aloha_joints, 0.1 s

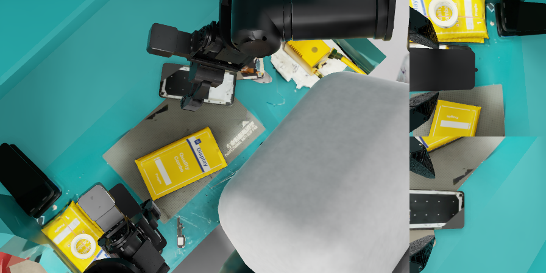R joints -43 -28 70 -87 -57 59 -9, 407 -47 43, 19 28 -94, 76 -65 -4, 90. L joints 26 33 -16 -123 69 46 55, 233 207 49, 35 3 -94, 8 -100 0, 70. Camera 136 86 1154, 13 -9 -99, -56 -83 0
[0.453, 0.575, -0.273, -2.144, 1.208, 0.795, 0.959, 0.76, -0.758, -0.485, 1.223, -1.515, -0.998, 1.030, -0.151, 0.97]

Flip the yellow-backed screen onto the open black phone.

[0.431, 0.566, -0.305, -2.050, 1.141, 0.751, 0.880, 0.59, -0.760, -0.486, 1.221, -1.512, -0.998, 1.027, -0.149, 0.97]
